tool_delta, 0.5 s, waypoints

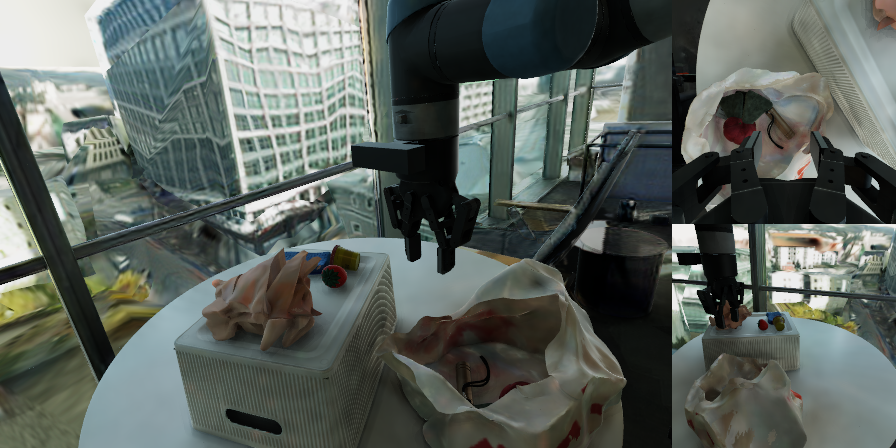R 100 215 432, 0 100 0, -58 0 81, 44. Camera 491, -4 34 94, 99 11 0

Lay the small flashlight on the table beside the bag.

R451473596500500433500
